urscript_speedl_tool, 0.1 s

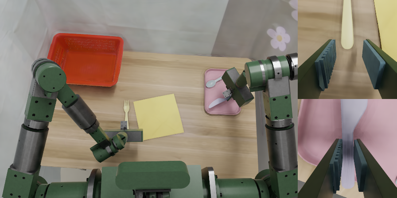R 375 1122 431, -1 100 0, -42 -1 91, 14. L -96 1122 265, 0 94 34, 100 -1 2, 33. Camera 1176, 0 94 35, 100 0 0

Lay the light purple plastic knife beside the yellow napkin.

speedl(in_tool([0.062, -0.004, 0.007, 0.01, 0.01, 0.54]), a=5) # right
rq_move(255) # right
speedl(in_tool([0.000, 0.000, 0.000, 0.00, 0.00, 0.00]), a=5) # left
rq_move(158) # left
